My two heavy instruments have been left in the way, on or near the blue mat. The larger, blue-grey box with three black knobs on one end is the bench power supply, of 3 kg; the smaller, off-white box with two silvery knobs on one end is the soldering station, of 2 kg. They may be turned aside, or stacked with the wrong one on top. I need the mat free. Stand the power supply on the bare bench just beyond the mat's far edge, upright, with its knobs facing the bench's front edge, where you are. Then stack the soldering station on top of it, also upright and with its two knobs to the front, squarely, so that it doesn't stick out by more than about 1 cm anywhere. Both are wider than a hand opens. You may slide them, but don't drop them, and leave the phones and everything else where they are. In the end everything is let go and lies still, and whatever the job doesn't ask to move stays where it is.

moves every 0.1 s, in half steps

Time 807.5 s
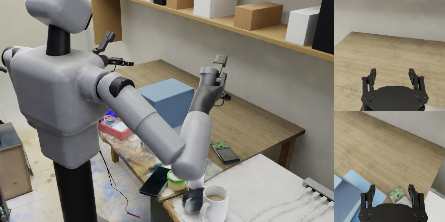C528 R550648556526559576595500467072e514634434 L450647657564528572575500433073e368671555

R502502504500498500500 L501502496500502500500
R504504507500496500500 L501504490500506500500
R508512521499488499500e530438492 L506516467500516503500
R509520534499482499500e541418500 L506524450502526504500
R508534538496478499500 L508532439502532507500
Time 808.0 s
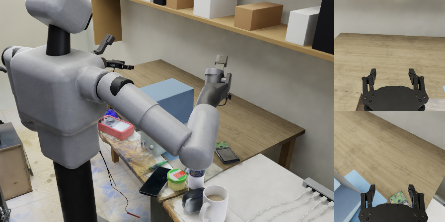C528 R551650562518559579597500478072e518625434 L452649649573529562564502423073e361671554

R502540541496476499500 L507534435502532507500
R501528531496482499500 L506526453502524504500
R495524531497482500500 L507528452500524506500
R490528540500478500500 L510532440502530507500
R492526531499484501500 L507526452500524506500
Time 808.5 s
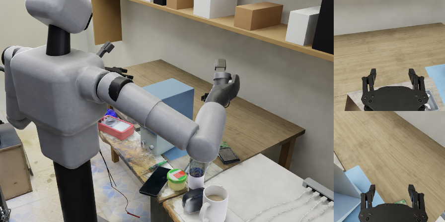C528 R550658571503561580600499496072e523626443 L455656635585532543543505410073e349669554

R489526531497484500500 L506528450500524506500
R487528537499478499500 L510530440502532504500
R487526531500482500500 L507530452500524506500
R488526530500482500500 L506530453500524506500
R483530536497478500500 L511530439502532504500
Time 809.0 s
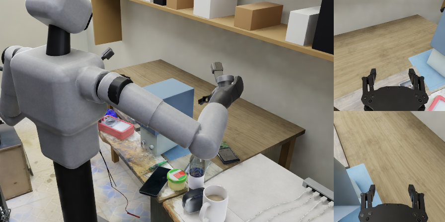C528 R546665579490562578599498514072e525630452 L457661622592534521520508402073e341665556

R485526527497484500500 L507528455500524506500
R484524529500482500500 L509528453500524506500
R480532533499478499500 L513528440503532506500
R484528526497484500500 L509524453502524504500
R482526524499482501500 L509524453500524506500
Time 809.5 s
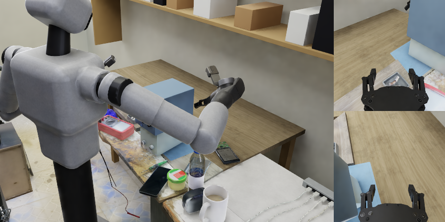C528 R541671586477563575595498531072e527632463 L460668609593538500496509400073e337662560

R478532529499478499500 L511530442500530506500
R481528526499482499500 L509524456502524504500
R479526525497482500500 L512524456503524506500
R477532527497478500500 L516528443503532506500
R478528523500482500500 L512522453502524504500
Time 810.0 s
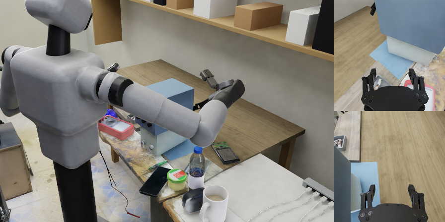C528 R535679592464564568588498548072e526634475 L463674595588541478472509405073e339660566

R478528520499484499500 L510524457502524504500
R471532522499478499500 L514528444503532506500
R474526519497482500500 L513524457502524504500
R481526515497486500500 L515518459500522503500e515488531
R476524513499484499500 L514522456502524504500e516486535
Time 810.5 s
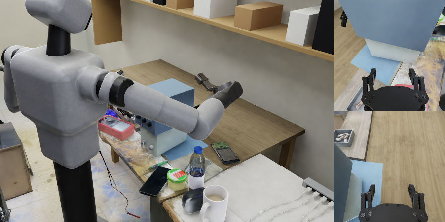C528 R529686597454565561579498561072e525634485 L466680583580544459451509413073e343659571

R473526513499484499500 L513522460503524506500
R483518509500488500500 L509514473503516503500
R487514505499492501500e502486521 L509510479501512501500
R489512503497492500500e503484517 L508510480500510503500e510486524
R490512502497492497500 L511508483499510501500e509482528
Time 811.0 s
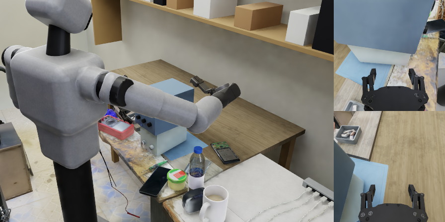C528 R524690598448565556573499569072e524633492 L469683576573546449440508421073e347657577

R490510502499494499500 L507508487501510501500
R490508502500494500500 L505508489501508501500
R490508502 L505506489501506501500
R493506502500496500500 L505506491e503486520
R494506500e503488508 L505504491500506500500e503482523
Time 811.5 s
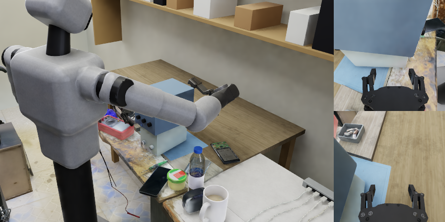C528 R522692599446565554570499572072e523633494 L470685573570547446435508424073e349655580

R494506500499496499500e504486507 L503508494501508501500
R500506497 L503504497
hold
hold
hold
R494500497
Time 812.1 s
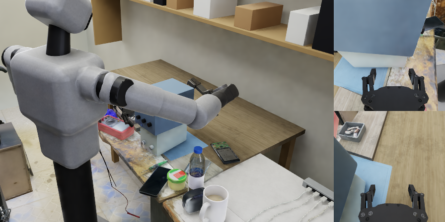C528 R521692598446566552569499573072e524631494 L470685572568548444433508426073e350654582

R488500492
R487500488
R487500488 Le495486511
R478500485 Le493484516
R471502481500498503500
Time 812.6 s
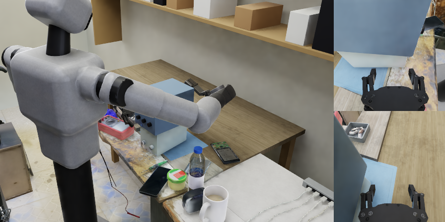C528 R518692596446566553569498573072e525632489 L470686572568548444433508426073e350653583

R463504473500496503500e511494469
R452504466497494503500e510492466
R453508469494492503500
R454508473496492504500
R461510474497496503500 Le493484513
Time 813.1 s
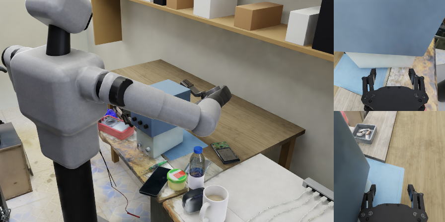C528 R513692592446566553569498573070e527631483 L470685572568547444433508426073e349652584

R460510473497496503500 Le495484514
R461510474496494504500
R464508477496494504500
R468508478497496503500
R468508478499496504500
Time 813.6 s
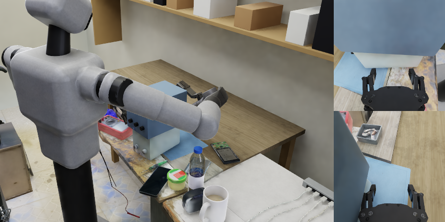C528 R509692588446566553569498573070e527631478 L470685572568548444433508426073e349651585

R468508478497494506500
R471508481496494504500
R474508484496496504500 Le496488510
R474508484497496503500 Le496488510
R477508486497496503500
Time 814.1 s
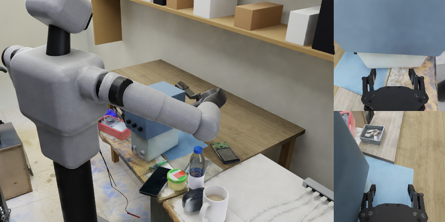C528 R507692587446565553569498573070e528631476 L470685572568548444433508426073e349649587

R477508486497494503500
R478508488496494504500
R478508488496496504500
R480508489497496503500
R480508489497496503500
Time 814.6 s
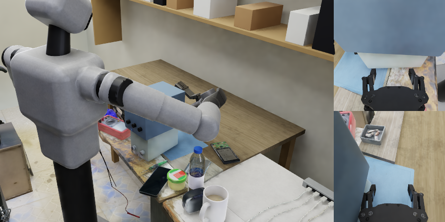C528 R507692587446565553568498573070e528631476 L470686572568548444433508426073e349649587

R480508489497496503500
R480508489497496503500
R487508488496496504488
R494508483496496504488
R522504474499496504477
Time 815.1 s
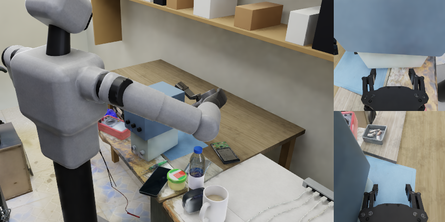C528 R507692585444565551567500574057e528631476 L470685572568548444433508426073e349649587

R550500465500498503483 L501500499
R550502470499502501490
R546496466501504501483 L503500497
R546490455503502503485 L504502498
R554494443500502503490 L504502498
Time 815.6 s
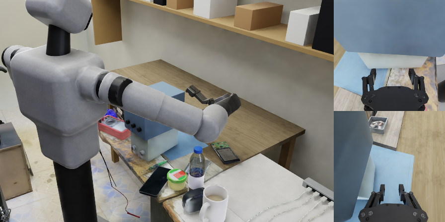C528 R519691575442563552567501574030e529629470 L471686572568547444433508426073e349649587

R533496465
R517496459501502501485
R507492440503502503486 L503500497
R511494425500502503491 L504502498e502492507
R504494452 Le500492508
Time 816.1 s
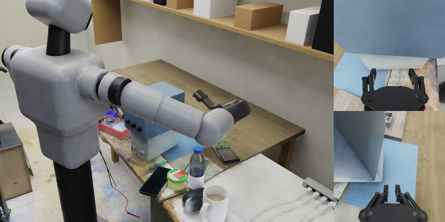C528 R523690562442562553568501573016e529625459 L472686572568547444433508426073e349649587

R488494455501502501485e500472456
R472490446503502503485e496464441 L500500500
R467496427500500503493
R476498452
R468498458 L503500500
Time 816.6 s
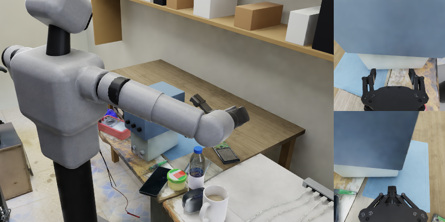C528 R518688550441560554569501573000e528618447 L472686572568548444433508426073e350648588

R455494457503502503500 L503502500499498501500
R449496452 L504502498
R459498461 L503500497
R465496473500500503500 L501500496
R468498478
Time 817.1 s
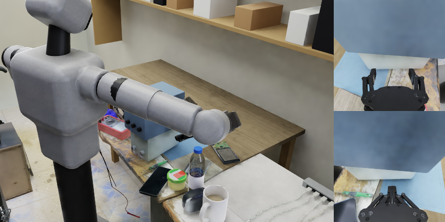C528 R508687541441558556569501572000e525611438 L472686572568548444434508425073e350648588

R471500481
R476498485
R480498489
R484498490 L501500499
R486500492500500503500
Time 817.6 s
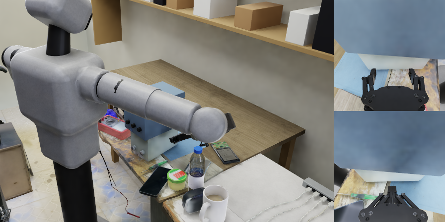C528 R503686538440558556569502572000e524608436 L472686572568548444434507426073e350649588

R490500493
R490500493 L500502500
R488498492
R489500495
R494500497
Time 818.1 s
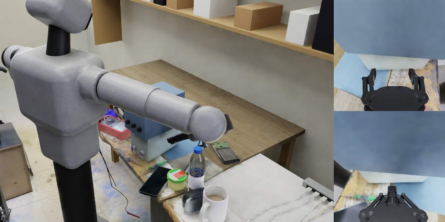C528 R501686537440557556569502572000e524607435 L472686571568548444434507426073e350649588

hold
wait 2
R490504502 L507500490501502499500
R482508508500502500500 L512500478504504498500
R478506515 L515498473
R476502519 L516496477
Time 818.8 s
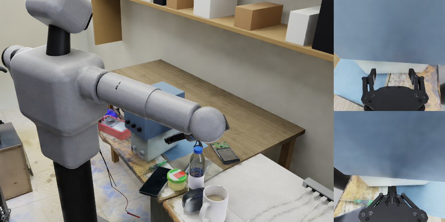C528 R498687539441557556570502571000e524607435 L474687568567548444433509427073e352650587

R479498522 L518494481
R482494522 L517494483
R486490517 L512490484499502499500
R488488513 L508486486
R490486510504500501500 L507484490
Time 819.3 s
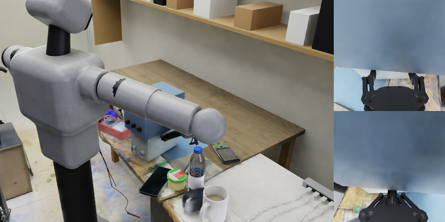C528 R495686542441558556570503571000e524609436 L477686565567549444433508427073e354651587

R489482512506498503500 L507478487498504496500
R488480513506498503500 L510474484498504493500
R486480514506498503500 L511472483498504493500
R486474514507498501500 L512466484498504493500
R486468517509498503500 L512460484498504490500
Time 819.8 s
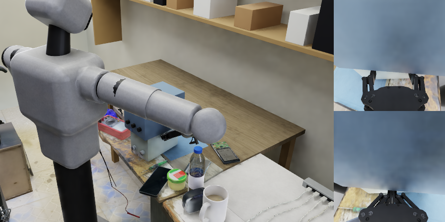C528 R495686542441558557570502571000e524608436 L477685565567549444432508427073e354650587

R485464516509496503500 L514454483498504490500
R485462516507496504500 L512452481497504492500
R500500500500500500500 L500500500500500500500
R500500500 L500500500
R500498500 L500496500
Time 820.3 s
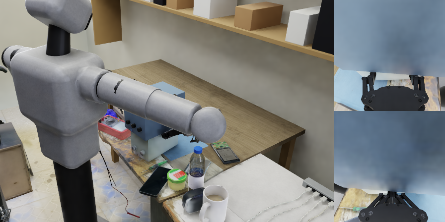C528 R495684542441558557570501571000e524608436 L477684565567549444432509427073e354650588

L499494499
L500494497
L501496499
L501496499
R499496501501500501500 L501492499
R496494504502498504500 L503488497497502497500
R496492504 L504486496
R496492507 L506484494498502496500
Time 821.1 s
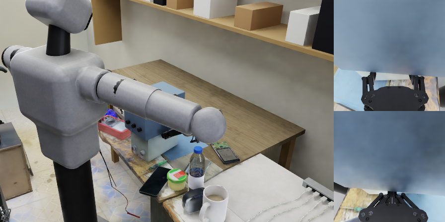C528 R495684542440557556570503572000e524608436 L477683565567548443432508427073e354650588

R495490509504500501500 L507482493500502494500
R493488510 L508480491498502493500
R493486510506498500500 L508478491498502493500
R492484512506498500500 L510476490498504493500
R492480512507498501500 L510472490498504493500
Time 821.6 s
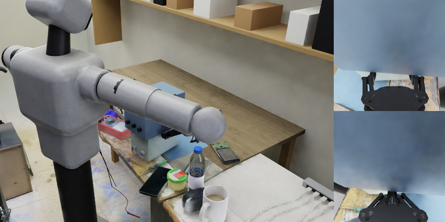C528 R495684542440557556570502572000e524608436 L477683565567548443432508427073e354650588

R490476513507498501500 L510468490498504493500
R490472513506498503500 L508462488498502493500
R492468514506498503500 L510458490500502492500
R493464516507498501500 L510454490500502492500
R492460517507498501500 L510454490498504493500
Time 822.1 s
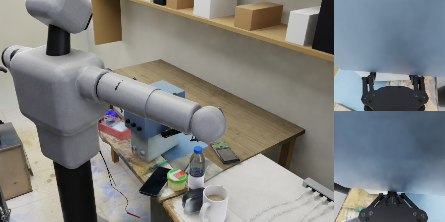C528 R495682541440557556569503572000e524607435 L477681564567549444432509427073e354650588

R490462516507498501500 L510454490497504492500
R490462516510498501500 L511456488497504492500
R490468516509498503500 L510462487497502492500
R490474516509498503500 L510466490500502492500
R490476516507498501500 L510468490498502493500
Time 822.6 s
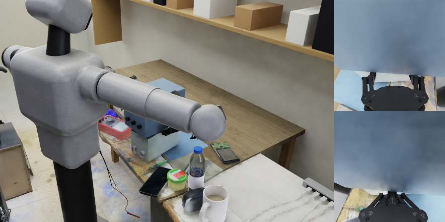C528 R495680541440557556570503572000e524606435 L477679564567548443432509427073e354649588

R490476516507498501500 L508470488498504493500
R490476516507498501500 L510470490497504492500
R490476516509498503500 L510470490497504492500
R490476516509498503500 L510470490498502493500
R490478516507498501500 L511470488498502493500
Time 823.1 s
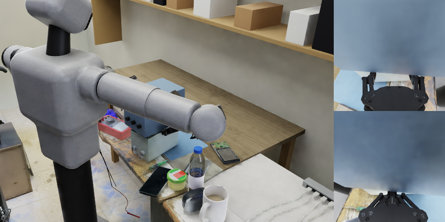C528 R495680542440557556569503572000e524606435 L477679564567548443432508427073e354649588

R490478516507498501500 L511470488497502492500
R490478516507498501500 L511470488498504490500
R490476516507498501500 L510470490498504490500
R490476516509498503500 L508470488498502493500
R490476516509498503500 L508472488498502493500
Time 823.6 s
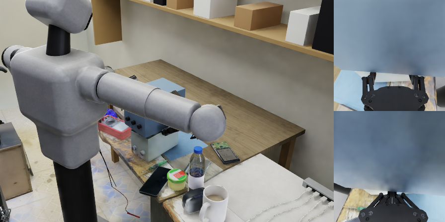C528 R495680542440557556570503572000e524606435 L477679564567548443432509427073e354649588

R490476516509498503500 L510472490498502493500
R490478516507498501500 L511472488497504492500
R490478516507498501500 L511472488497504492500
R489478514507498501500 L510472490498502493500
R489478514507498501500 L508470488498502493500
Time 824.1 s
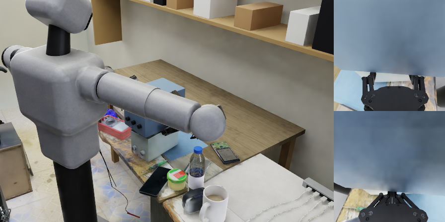C528 R495680542440557556570502572000e524606435 L477679564567548443432509427073e354649588

R489478514507498501500 L508470488498504493500
R489478514509498503500 L508472488498504493500
R489478514509498503500 L508472488498504493500
R489478514506498503500 L510472490497502492500
R489478514506498503500 L510472490497502492500
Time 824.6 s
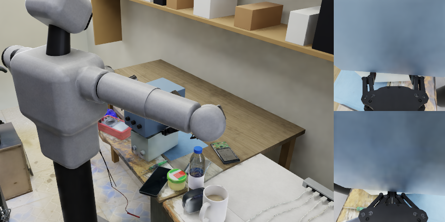C528 R495680542440557556570503571000e524606434 L477679564567548443432509427073e354649589

R490478516507496501500 L508472488498502493500
R490476516509496503500 L510472490498502493500
R490476516509498503500 L510472490498504493500
R490478516507498501500 L510472490498504493500
R490478516507498501500 L510472490498502493500
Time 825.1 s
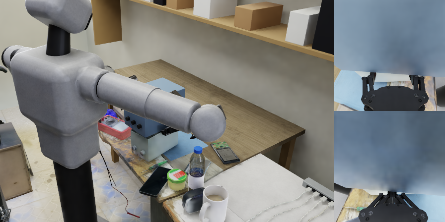C528 R495680542440557556570503572000e524606435 L477679564567548443432509427073e354649589

R490478516507498501500 L510472490497502492500
R490478516507498501500 L510472490497502492500
R489478514509498503500 L510472490498504493500
R489476514509498503500 L508472488498504493500
R489478514507498501500 L508472488498502493500
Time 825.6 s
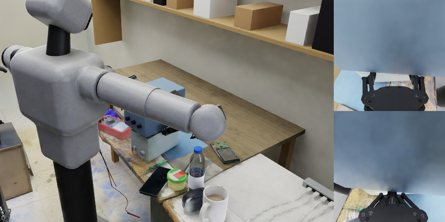C528 R495680542440557556570502572000e524606435 L477679564567548443432509427073e354649589

R489478514507498501500 L510474487498502493500
R489478514507498501500 L510474487497502492500
R489478514507496501500 L508474488497504492500
R489478514509496503500 L508474488498504493500
R489478514509498503500 L510472490498502493500
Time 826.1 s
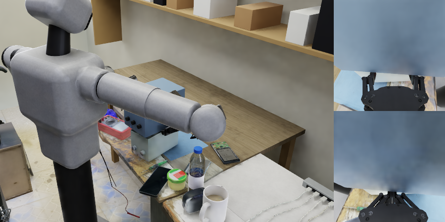C528 R495680542440557556569502572000e524606435 L477679564567548443432509427073e354649588

R490478516507498501500 L510472490498502493500
R489478514506498503500 L508472488498504493500
R489478514506498503500 L508472488498504493500
R489478514507498501500 L510472490498502493500
R490478516507498501500 L510472490498502493500
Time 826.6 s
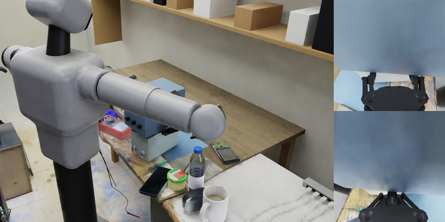C528 R495680542440557556570503572000e524606435 L477679564567548443432509427073e354649589

R489478514509498503500 L510472490498502493500
R489478514509498503500 L508472488498504493500
R489478514507498501500 L508472488498504493500
R489478514506498503500 L510472490498504493500
R489478514506498503500 L510474490497502492500
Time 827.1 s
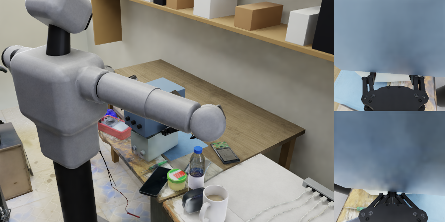C528 R495680542440557556570503572000e524606435 L477679564567548443432509427073e354649589

R490478516509498503500 L510474490497502492500
R490478516509496503500 L510474490498502493500
R489478514509496503500 L510472490498502493500
R489478514507498501500 L508472488498504493500
R489478514507498501500 L508472488498504493500
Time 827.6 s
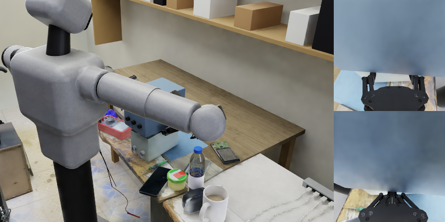C528 R495680542440557556570503572000e524606435 L477679564567548443432509427073e354649588

R489478514507498501500 L510472490498504493500
R489478514507498501500 L510472490498502493500
R489478514507498501500 L508474488498502493500
R490478513507498501500 L510474487498502493500
R489478514506496503500 L508474488498504493500
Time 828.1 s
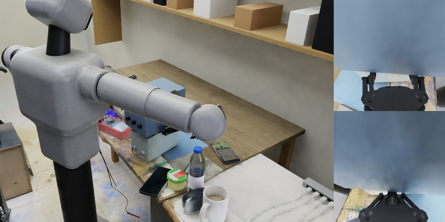C528 R495680542440557556570503572000e524606434 L477679564567548443432509427073e354649589

R489478514506496503500 L508474488498504493500
R490478516509498503500 L510474490498502493500
R490478516510498501500 L510474490497502492500
R490478516507498501500 L510474490498502493500
R489480514506498503500 L508474488498504493500
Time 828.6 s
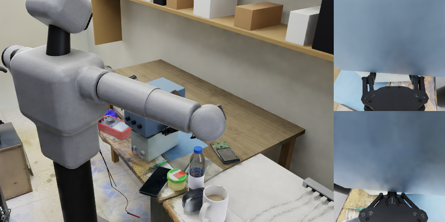C528 R495680542440557556570503572000e524606435 L477679564567548443432509427073e354649588

R489478514507498501500 L508472488498504493500
R489478514507498501500 L508472488498504493500
R489478514509498503500 L508474488498502493500
R489478514509498503500 L508474488498502493500
R489478514507498501500 L508474488498504493500
R490480513506498503500 L508472488498504493500
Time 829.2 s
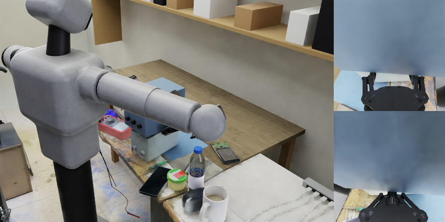C528 R495680542440557556570502572000e524606435 L477679564567548443432509427073e354649589

R490478513506498503500 L508472488497504492500
R490478513507498501500 L511474488497502492500
R490478516507498501500 L511474488498502493500
R490478516507498501500 L510474490498502493500
R489478514509496503500 L508472488498502493500
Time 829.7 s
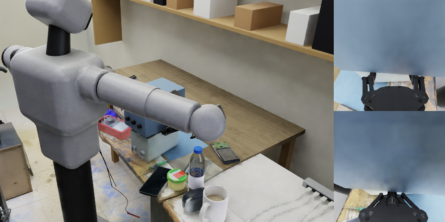C528 R495680542440557556570503572000e524606435 L477679564567548443432509427073e354649588

R489478514509496503500 L508472488498504493500
R489480514507498501500 L510472490498504493500
R489480514507498501500 L510472490498504493500
R490480513507498501500 L510472487498502493500
R490480513506498503500 L510472487497502492500
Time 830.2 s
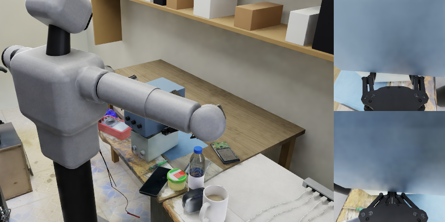C528 R495679542440557556570502572000e524606435 L477679564567548443432509427073e354649589

R490480513506498503500 L510474487497504492500
R489480514507498501500 L508474488498504493500
R489478514507498501500 L510472490498502493500
R489478514507498501500 L510472490498502493500
R490480513507496501500 L508472488498504493500
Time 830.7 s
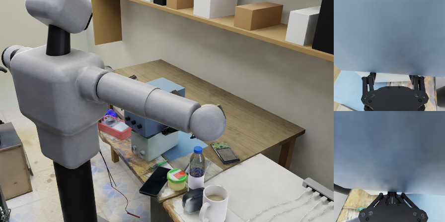C528 R495680542440557556570502572000e524606435 L477679564567548443432509427073e354649588

R489478514509496503500 L508472488498504493500
R489478514509498503500 L510472490498502493500
R490478516507498501500 L510474490498502493500
R489480514506498503500 L508474488498502493500
R489480512506498503500 L508474488498504493500
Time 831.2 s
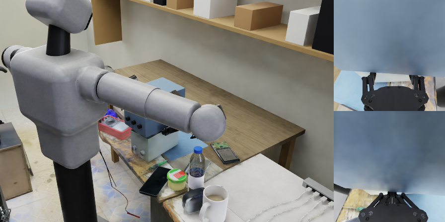C528 R495680542440557556570502572000e524606435 L477679564567548443432509427073e354649589

R489478514506498503500 L508474488498504493500
R489478514509498503500 L510474490498502493500
R489478514509498503500 L510474490498502493500
R489478514507498501500 L510474490498502493500
R488480513506498503500 L508472488498504493500
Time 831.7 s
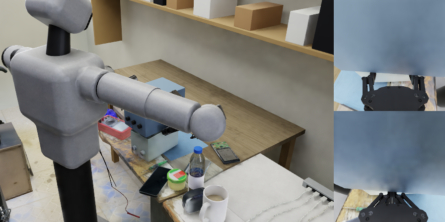C528 R495680542440557556570502571000e524606435 L477679564567548443432509427073e354649589

R488480513506496503500 L508472488498504493500
R489478514506496503500 L508474488498504493500
R490478516507498501500 L510474490497502492500
R490478516509498503500 L510474490497502492500
R490478516509498503500 L510474490498502493500
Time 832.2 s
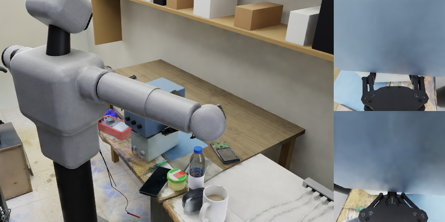C528 R495680542440557556570503572000e524606435 L477679564567548443432509427073e354649588

R489478514509498503500 L510472490498502493500
R489478514507498501500 L510472490498502493500
R490478513507498501500 L510472490498504493500
R490478513506498503500 L508472488498504493500
R489478514507498501500 L510472490498502493500
